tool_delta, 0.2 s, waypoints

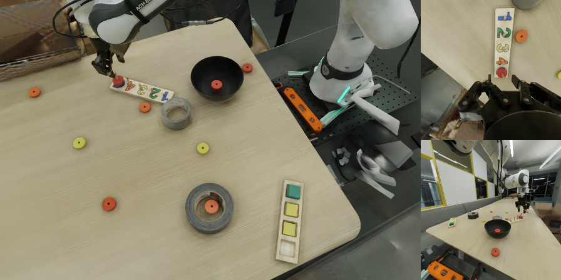R -302 713 627, 0 100 4, -34 3 -94, 58. Camera 795, 0 89 46, 100 0 0

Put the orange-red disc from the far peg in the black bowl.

R495511528497502497499
